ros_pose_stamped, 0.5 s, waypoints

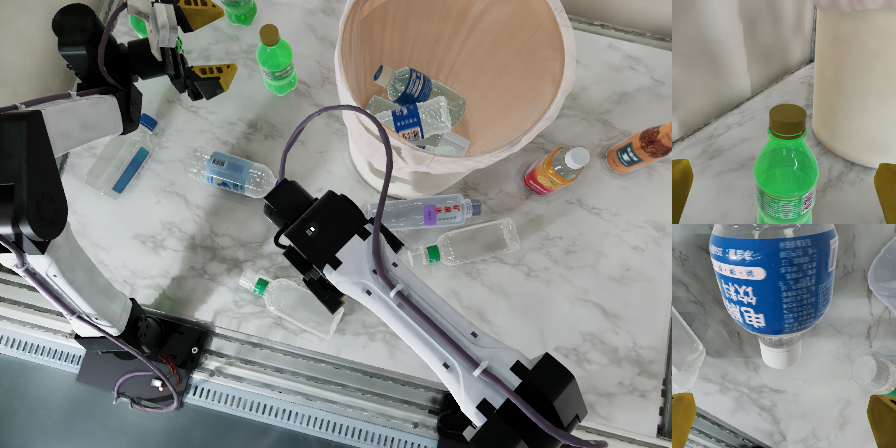R 189 -18 93, -2 -23 -97, 85 -52 10, 88. L 472 263 161, 48 -88 0, -88 -48 0, 89. Camera 143 8 759, 16 4 -99, 24 -97 0
right_pose: {position: {x: 0.1895, y: -0.0183, z: 0.0926}, orientation: {x: 0.870, y: 0.480, z: -0.064, w: 0.095}}
right_gripper: {position: 0.0876}
left_pose: {position: {x: 0.4716, y: 0.2635, z: 0.1614}, orientation: {x: 0.609, y: -0.362, z: 0.606, w: 0.362}}
left_gripper: {position: 0.0895}

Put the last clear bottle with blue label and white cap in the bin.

right_pose: {position: {x: 0.2297, y: 0.0514, z: 0.1050}, orientation: {x: 0.861, y: 0.500, z: 0.084, w: -0.043}}
right_gripper: {position: 0.0921}
left_pose: {position: {x: 0.4716, y: 0.2635, z: 0.1613}, orientation: {x: 0.609, y: -0.362, z: 0.606, w: 0.362}}
left_gripper: {position: 0.0904}
